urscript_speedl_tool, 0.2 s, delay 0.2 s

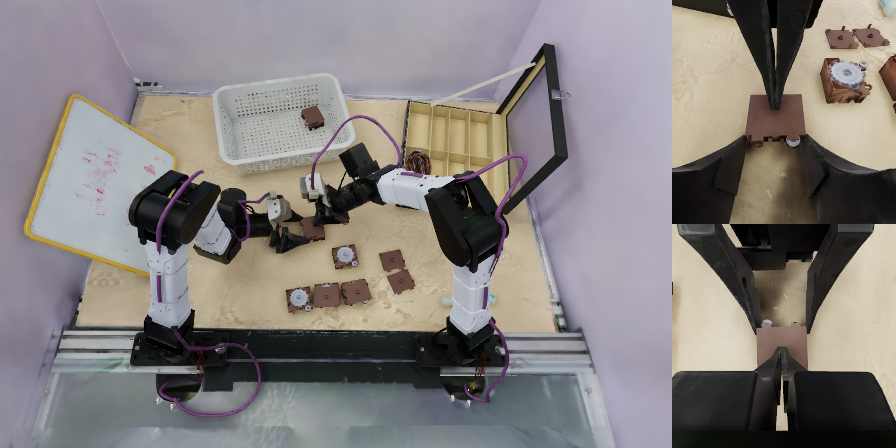R -8 924 487, -80 58 -15, -19 -1 98, 0. L -41 954 479, 96 21 20, 20 -1 -98, 57. Camera 975, 4 89 46, 100 -4 0

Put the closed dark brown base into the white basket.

speedl(in_tool([-0.017, -0.049, -0.136, 0.03, -0.17, 0.00]), a=5) # right
rq_move(255) # right
speedl(in_tool([0.041, 0.001, -0.009, 0.02, 0.07, 0.08]), a=5) # left
rq_move(210) # left
